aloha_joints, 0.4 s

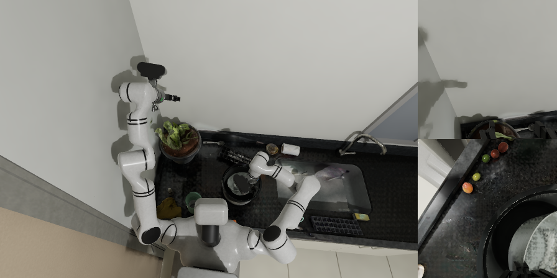R joints 58 76 -125 -93 -97 -95 115, 297 -182 149, -6 -1 -100, 81 58 -6, 4. L joints -126 -56 85 -1 144 98 -171, 522 228 599, 62 -10 -78, -14 -99 1, 62. Camera -110 14 1358, 50 3 -86, 9 -100 2
[-2.191, -0.972, 1.482, -0.017, 2.508, 1.719, -2.980, 1.00, 1.005, 1.324, -2.182, -1.616, -1.699, -1.650, 2.005, 0.06]

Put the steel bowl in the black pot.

[-2.191, -0.972, 1.482, -0.017, 2.508, 1.719, -2.980, 1.00, 0.969, 1.375, -2.228, -1.587, -1.759, -1.597, 1.983, 0.00]
